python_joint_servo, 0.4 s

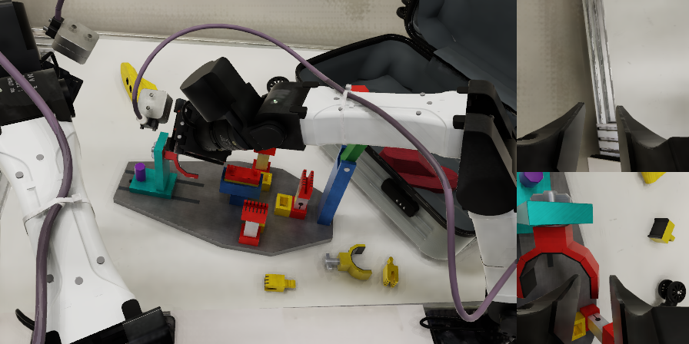R joints 65 124 104 -25 18 -31, 300 173 129, 57 48 -67, 81 -18 56, 29. L joints 23 47 56 -48 5 40, 219 410 239, 75 23 -62, -11 -88 -46, 29. Camera -252 190 710, 63 -15 -76, -8 -99 13
right.servo_j([1.130, 2.167, 1.815, -0.436, 0.314, -0.545])
right.gripper.move(0.029)
left.servo_j([0.405, 0.813, 0.980, -0.846, 0.083, 0.692])
left.gripper.move(0.029)

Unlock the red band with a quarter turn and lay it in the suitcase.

right.servo_j([1.133, 2.170, 1.816, -0.430, 0.317, -0.545])
right.gripper.move(0.000)
left.gripper.move(0.030)
